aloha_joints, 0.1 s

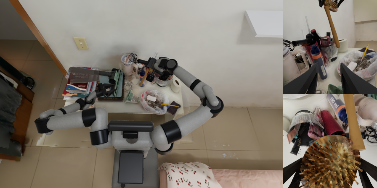R joints -87 59 -70 -109 -22 -17 -61, 486 -115 364, 45 8 -89, 36 90 27, 80. L joints -21 91 -52 -122 47 -47 -28, 374 153 278, 43 -90 0, -88 -42 -20, 33. Camera -176 -39 1235, 47 1 -88, 4 -100 1
[-0.359, 1.592, -0.900, -2.138, 0.824, -0.812, -0.491, 0.37, -1.519, 1.030, -1.215, -1.894, -0.384, -0.292, -1.058, 0.88]

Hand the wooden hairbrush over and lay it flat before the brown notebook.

[-0.359, 1.592, -0.900, -2.138, 0.824, -0.812, -0.491, 0.38, -1.549, 1.020, -1.251, -1.994, -0.306, -0.129, -1.114, 0.43]
